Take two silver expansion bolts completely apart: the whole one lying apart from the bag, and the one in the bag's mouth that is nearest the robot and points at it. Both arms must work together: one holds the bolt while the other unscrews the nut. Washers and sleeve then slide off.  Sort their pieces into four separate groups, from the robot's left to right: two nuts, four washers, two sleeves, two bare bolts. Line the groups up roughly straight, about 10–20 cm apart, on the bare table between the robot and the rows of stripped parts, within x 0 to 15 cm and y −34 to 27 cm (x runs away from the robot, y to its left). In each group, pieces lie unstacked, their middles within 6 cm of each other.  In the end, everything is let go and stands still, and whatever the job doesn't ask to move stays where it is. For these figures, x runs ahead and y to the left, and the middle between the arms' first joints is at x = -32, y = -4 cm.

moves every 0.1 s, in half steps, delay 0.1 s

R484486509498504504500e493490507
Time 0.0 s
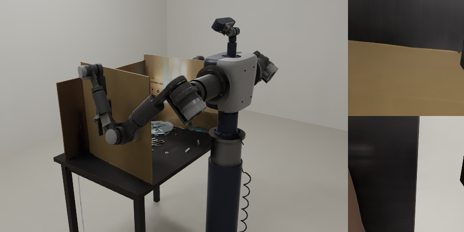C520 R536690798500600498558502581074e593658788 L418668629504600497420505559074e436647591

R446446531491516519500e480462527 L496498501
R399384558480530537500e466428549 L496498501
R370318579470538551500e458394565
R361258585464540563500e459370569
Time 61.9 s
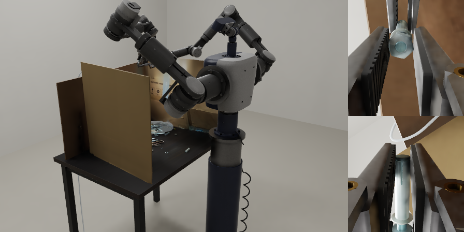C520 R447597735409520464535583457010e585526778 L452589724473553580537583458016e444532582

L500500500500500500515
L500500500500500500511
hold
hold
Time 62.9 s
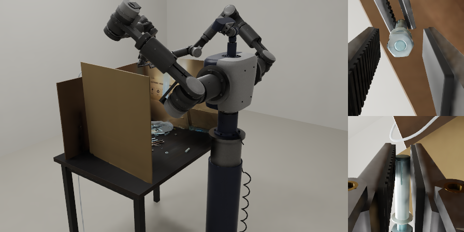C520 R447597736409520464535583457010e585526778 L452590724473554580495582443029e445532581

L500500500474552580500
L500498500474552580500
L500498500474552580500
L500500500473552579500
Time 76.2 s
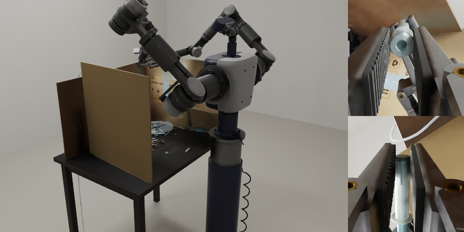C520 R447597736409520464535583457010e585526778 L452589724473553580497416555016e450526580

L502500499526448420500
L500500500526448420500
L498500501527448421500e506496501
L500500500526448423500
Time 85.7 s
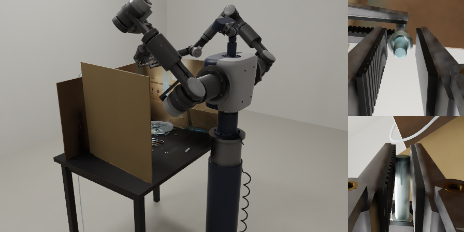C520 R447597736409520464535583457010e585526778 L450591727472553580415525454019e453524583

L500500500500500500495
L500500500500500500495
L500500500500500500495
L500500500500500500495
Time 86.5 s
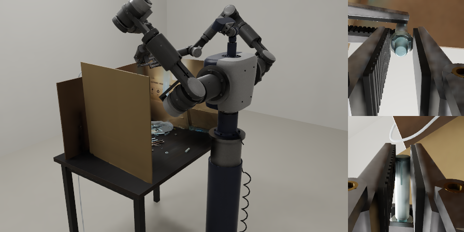C520 R447597736409520464535583457010e585526778 L451591726473553580415525454015e453524583

L500496497
L501500502
L500502503
L498502504
L498502504
L501504504
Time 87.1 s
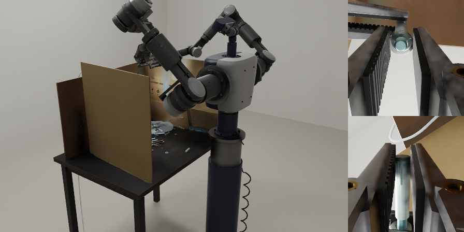C520 R447597736409520464535583457010e585526778 L451590725472553580415525454015e453524581

L498504504
L498502504
L501502504
L499502506
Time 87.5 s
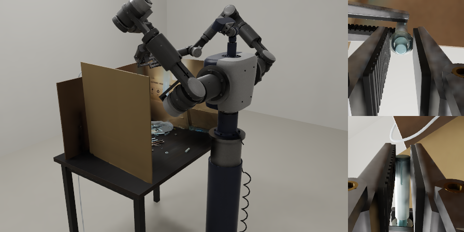C520 R447597736409520464535583457010e585526778 L451590726472553580415525454015e453524582

L498502504
L500504503
L500502503
hold
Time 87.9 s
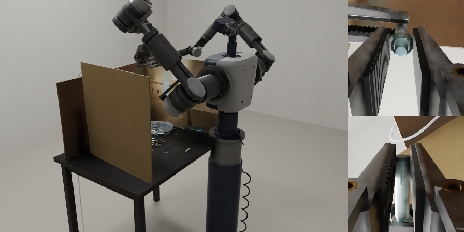C520 R447597736409520464535583457010e585526778 L450591727472553580414524454016e453524583

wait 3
L500500500500500500514
L500500500500500500509
L500500500500500500505
hold
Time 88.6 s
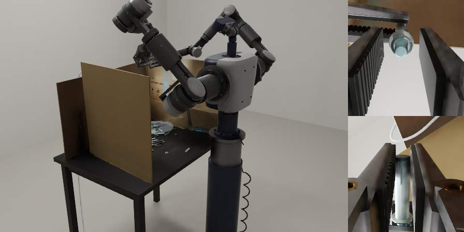C520 R447597736409520464535583457010e585526778 L450591727472553580414524454025e453524583

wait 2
L503496493
L505492487
L501494492
hold
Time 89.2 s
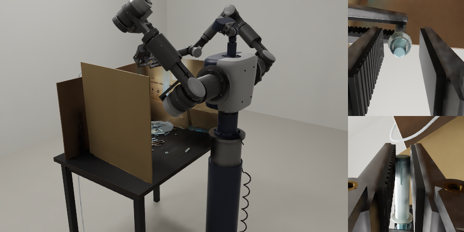C520 R447597736409520464535583457010e585526778 L451591726472553580415525454025e453524582

hold
hold
L500500500500500500495
L500500500500500500495
L500500500500500500495
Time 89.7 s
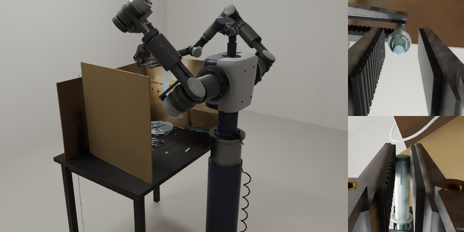C520 R447597736409520464535583457010e585526778 L451590726472553580415525454021e453524582

L500500500500500500495
L500500500500500500495
L500500500500500500495
L500500500500500500495
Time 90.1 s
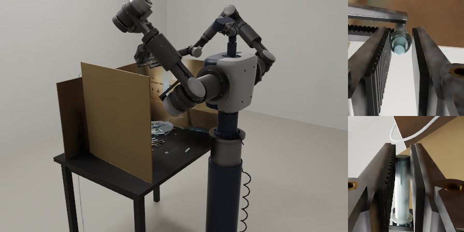C520 R447597736409520464535583457010e585526778 L451590726472553580415525454014e453524582

L500500500500500500495
L500500500500500500495
L500500500500500500495
L500500500500500500495
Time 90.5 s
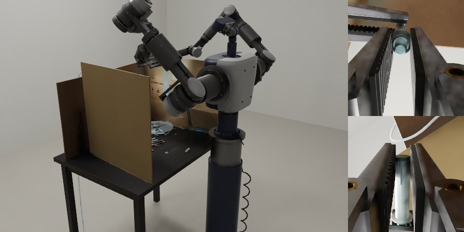C520 R447597736409520464535583457010e585526778 L451590726472553580415525454012e453524582

L500500500500500500508
hold
hold
hold
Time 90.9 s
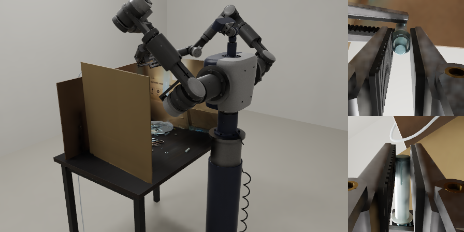C520 R447597736409520464535583457010e585526778 L451590726472553580415525454012e453524581

L503494490
L508488480
L508484477
L506484481
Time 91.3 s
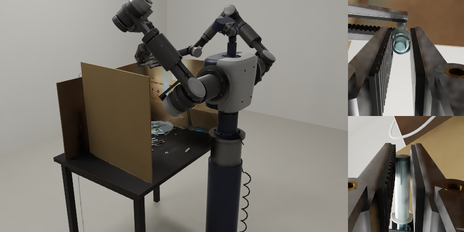C520 R448597734409520463535584458010e585526778 L452589723472553580415525454012e453523579

L506484481
L506484478
L508482477
L506484481
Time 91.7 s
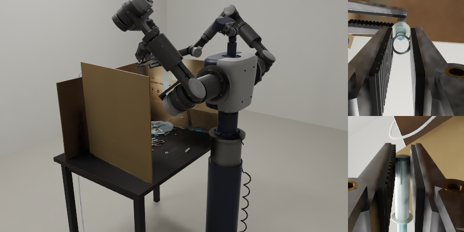C520 R448597735409520463535583458010e585526778 L453586719472553580415525454012e454522575

L503490490
L500496497
hold
hold
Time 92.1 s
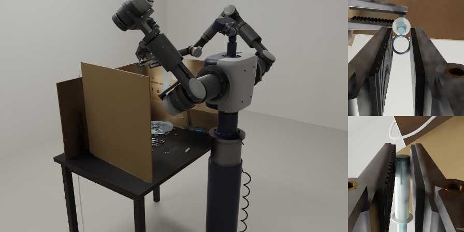C520 R448597735409520463535583457010e585526778 L454584717472553580415525454012e454522574

L498538501493500497500e496504515
L501640502476498490500e489516560
L506764488454498481500e480534616
L529854455436498477500e479560660
L520728459459498488500e490544606
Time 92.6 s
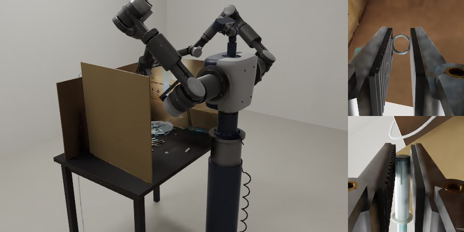C520 R448597735409520463535583457010e585526778 L455621714477572565418521448012e452526587

L544738434455502488500e498560617
L566818379438502485500e505596659
L554712410459504490500e505570607
L561680400461508494500e518574598
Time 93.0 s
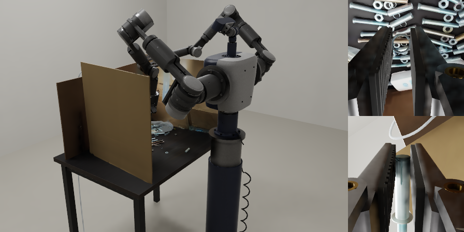C520 R448597735409520463535583457010e585526778 L464676697485592535419509442012e452541615

L573708369453508492500e531596618
L576686366455510493500e537598606
L553608415475508496500e527564565
L524542465492504499500e513526525
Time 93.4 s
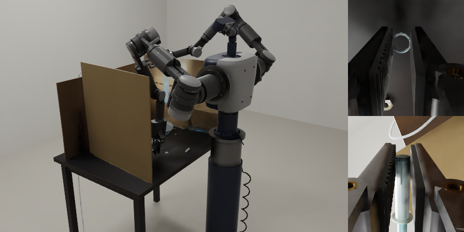C520 R448597735409520463535583457010e585526778 L477711674491599508416497445012e457556633

L507508493
hold
hold
hold
L500502500500500500520
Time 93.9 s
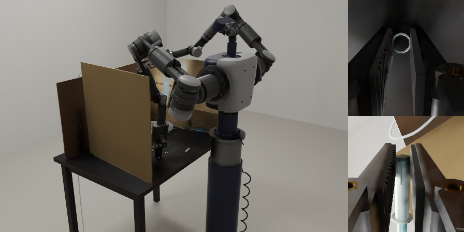C520 R448597735409520463535583457010e585526778 L478714672492599507416496446012e458559636

L500500500500500500520
L502500499500500500514
hold
hold
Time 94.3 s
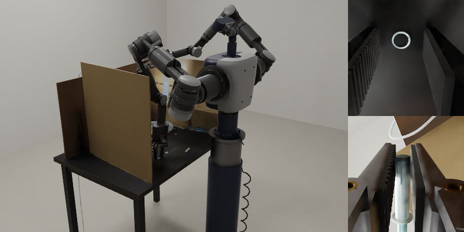C520 R448597735409520463535583457010e585526778 L478714672492599507416496446030e458559636

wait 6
L492482516503498500500e493490490
L468430558517496503500e480460458
L437354612535492504500e468420415
L415272649550490508500e465390372
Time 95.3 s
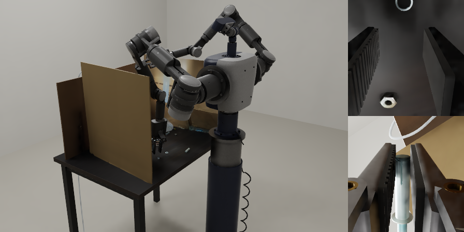C520 R448597735409520463535583457010e585526778 L474705680490598515417500445030e456553630

L406194664564492513500e475378338
L447300597543496509500e489426395
L452266581547498511500e499432382
L453164585563502519500e508422339
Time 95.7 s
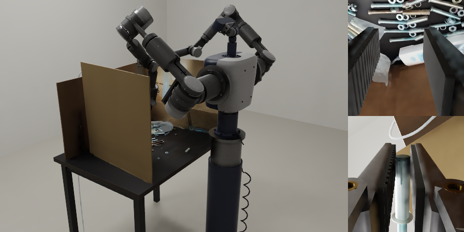C520 R448597735409520463535583457010e585526778 L460656706482586548418514444030e451534604

L466264552542498514500e510450390
L484280522538500512500e512466400
L494250512543502516500e517466387
L497302502535502512500e516476412
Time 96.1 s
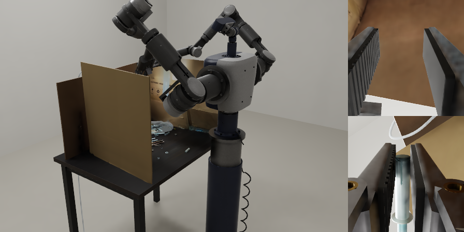C520 R448597735409520463535583457010e585526778 L454602717474563573416523451030e453524582

L500416497515502504500e506492461
L498482497
hold
hold
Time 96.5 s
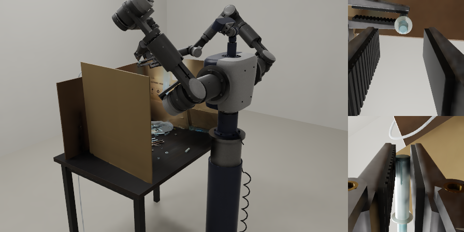C520 R448597735409520463535583457010e585526778 L454584717473553580415526454030e454522573

hold
L491514521e497502524
L477542564e490514569
L477554571e487520578
L491534536e494512543
L500512507
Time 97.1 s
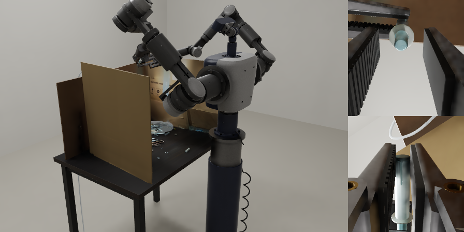C520 R448597735409520463535583457010e585526778 L450591727473553580414525455030e453524582

hold
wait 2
L500500500500500500495
L500500500500500500495
L500500500500500500495
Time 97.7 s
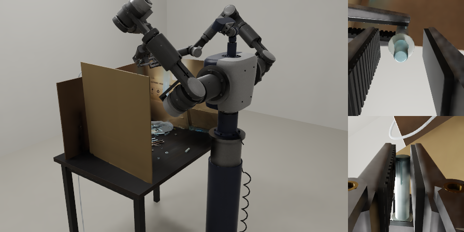C520 R448597735409520463535583457010e585526778 L450592727473553580414525455027e453524583

L500500500500500500495
L500500500500500500495
L500500500500500500495
L500500500500500500495
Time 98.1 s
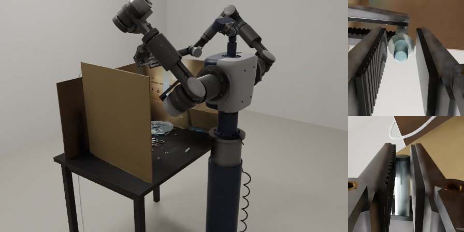C520 R448597735409520463535583457010e585526778 L450592727473553580415525455020e453524583

L502500499500500500495
L500500500500500500495
L500500500500500500495
L500500500500500500495
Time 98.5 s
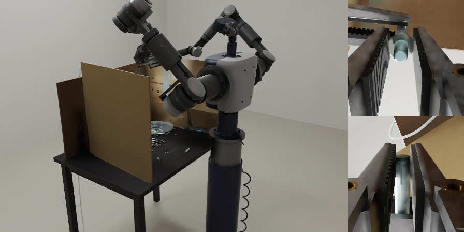C520 R448597735409520463535583457010e585526778 L450592727473553580415525455016e453524583

L500500500500500500508
L503494490
L507486483
L506484478
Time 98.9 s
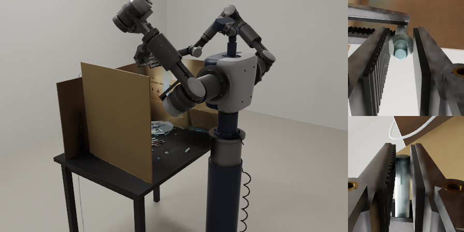C520 R448597735409520463535583457010e585526778 L451591726473553580415525454016e453524582

L506486478
L508484480
L506484478
L506482478
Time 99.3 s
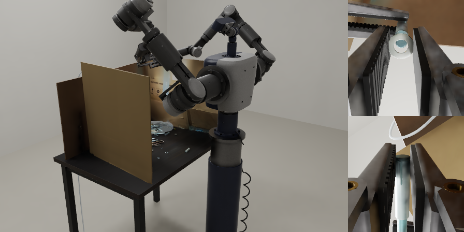C520 R448597735409520463535583457010e585526778 L452588721473554580415526454016e454522577

L505484479e514488478
L503490490e512490489
L498496497
hold
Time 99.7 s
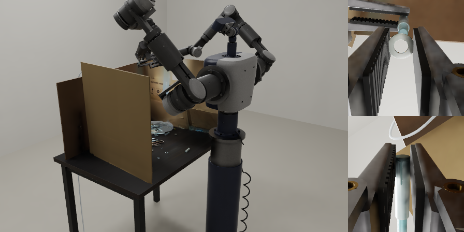C520 R448597735409520463535583457010e585526778 L453585718473553580415526454016e456521574

hold
L501538502494500499500e500502517
L501638502477498492500e492514560
L510756490456500483500e481536614
L532844459440502479500e477562657
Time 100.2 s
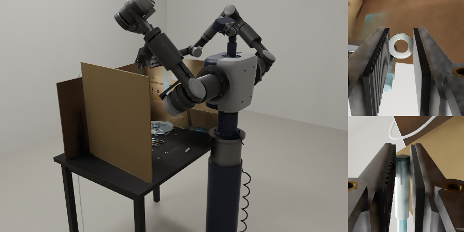C520 R448597735409520463535583457010e585526778 L453604718475563574416524451016e455523582

L527722466462500488500e487546603
L544732439459502488500e493562611
L576814389441506483500e502598654
L560714415460506489500e504572605
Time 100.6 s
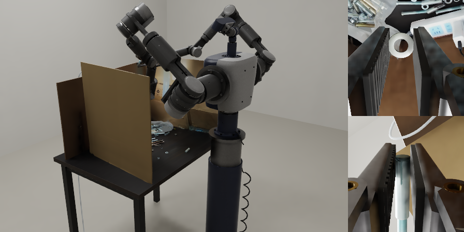C520 R448597735409520463535583457010e585526778 L461661707484587547418515445016e453535607

L568682407463508490500e512578595
L584712373456510490500e524600613
L591690373460512492500e530602604
L563608420475508493500e525564563
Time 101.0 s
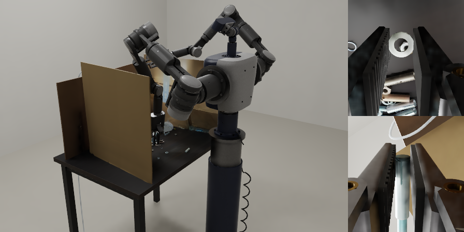C520 R448597735409520463535583457010e585526778 L476705684493598519415505447016e455552629

L525542467490504497500e512526523
L505510494
hold
hold
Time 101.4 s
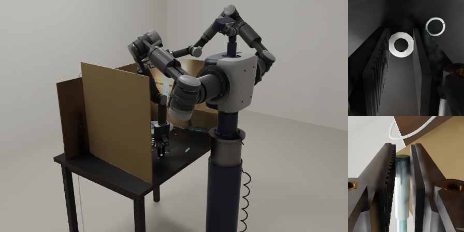C520 R448597735409520463535583457010e585526778 L482714677496599512414503449016e458559636

hold
hold
R500500500500500500507 L499500498500498500516
L500500500500500500516
L500500500500500500511
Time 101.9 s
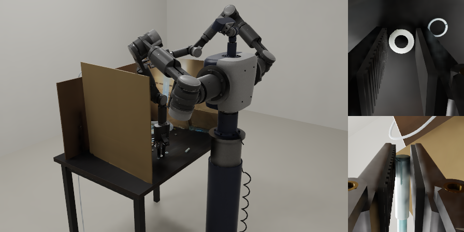C520 R448597735409520463535583457010e585526778 L482714677496599512414503448024e458559636

hold
hold
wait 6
L491480514503500500500e495490489
L464426556515496504500e480458458
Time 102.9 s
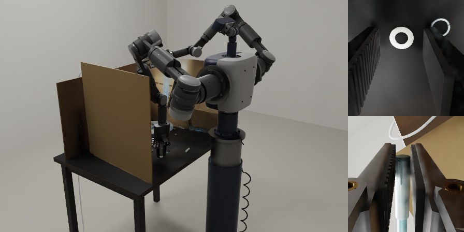C520 R448597735409520463535583457010e585526778 L482714677496599512414503448030e457558634

L430350605532490507500e468420415
L407268638549488509500e465390372
L398192649562490515500e474378337
L441298589539494509500e490428397
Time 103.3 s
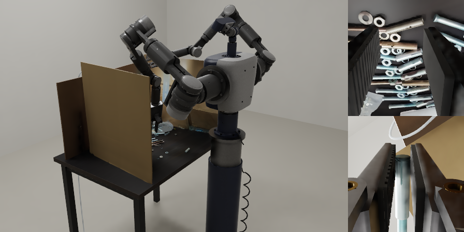C520 R448597735409520463535583457010e585526778 L467678699489592537417512446030e452543617

L447270570541494512500e500434387
L445166574558496520500e508422339
L464266543542498514500e508448388
L480284517538500512500e513464397
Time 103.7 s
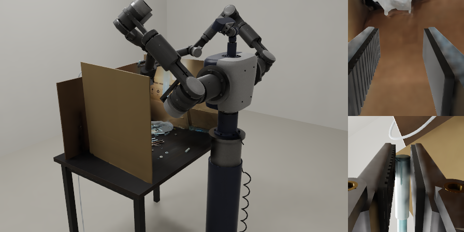C520 R448597735409520463535583457010e585526778 L456624716478573565417521449030e452527590

L486256505542500517500e517466387
L492302499534498513500e516476412
L499418496513500505500e508492463
L499482498
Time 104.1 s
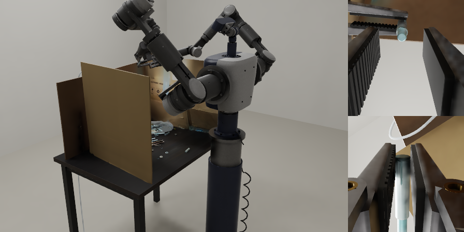C520 R448597735409520463535583457010e585526778 L454585717472553580415525454030e455521573

hold
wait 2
L490516524e493506525
L474546570e485520572
L476560579e483526583
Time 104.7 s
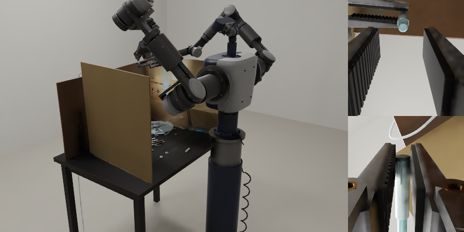C520 R448597735409520463535583457010e585526778 L452586721472552580414524454030e454522575

L492538540e491516546
L503516508
hold
hold
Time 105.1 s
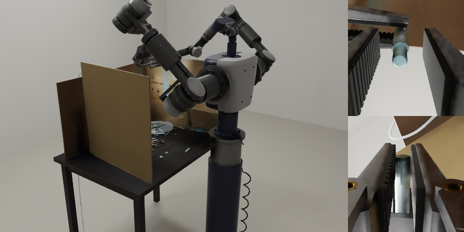C520 R448597735409520463535583457010e585526778 L450593728472553580415524454030e452525585

hold
L500500500500500500491
L500500500500500500491
L500500500500500500482
L498500501500500500486
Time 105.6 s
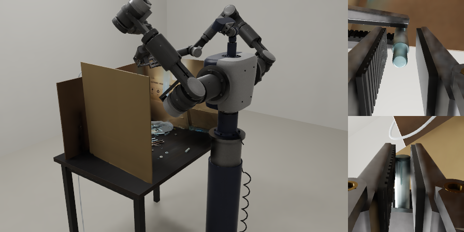C520 R448597735409520463535583457010e585526778 L450593728472553580415524454017e452525585

L500500500500500500488
L500500500500500500491
L500500500500500500495
L500500500500500500495
